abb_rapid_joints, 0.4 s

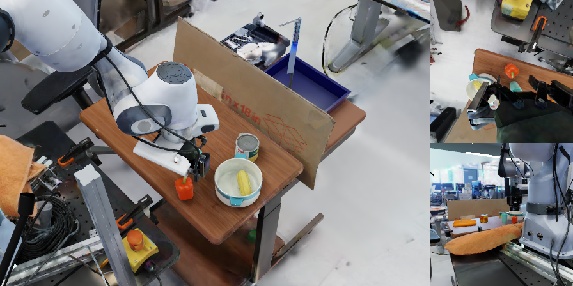R joints -8 13 -11 -142 4 155 -42, 454 -155 108, 0 0 -100, -34 94 0, 78. Camera 17 -771 1175, 41 46 -78, 75 -66 0
MoveAbsJ [-7.6,13.3,-10.6,-141.5,4.4,155.3,-42.3], vmax, fine, tool0;
g_MoveTo 77.6;

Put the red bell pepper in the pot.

MoveAbsJ [-8.3,19.6,-9.3,-140.6,7.6,160.6,-44.6], vmax, fine, tool0;
g_MoveTo 77.8;
